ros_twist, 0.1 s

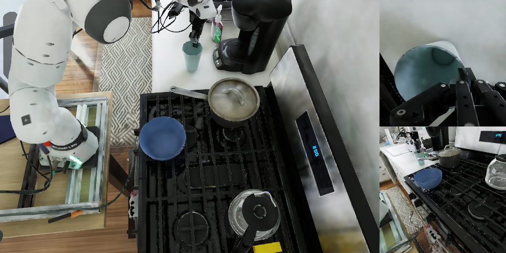R 498 399 112, -6 -12 -99, 43 89 -13, 5. Camera 395 -406 905, 5 45 -89, 100 -9 0

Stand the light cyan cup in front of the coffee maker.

twist: {linear: {x: 0.000, y: 0.000, z: 0.000}, angular: {x: 0.00, y: 0.00, z: 0.00}}
gripper: {position: 0.004}
